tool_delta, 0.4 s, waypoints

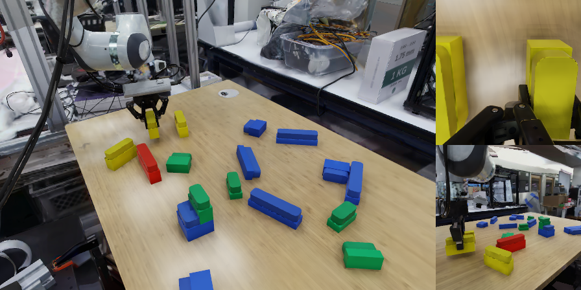R -246 463 836, 0 100 0, -96 0 -28, 32. Camera 512, -3 56 83, 100 5 0

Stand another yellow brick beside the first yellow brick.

R501498504500501501468
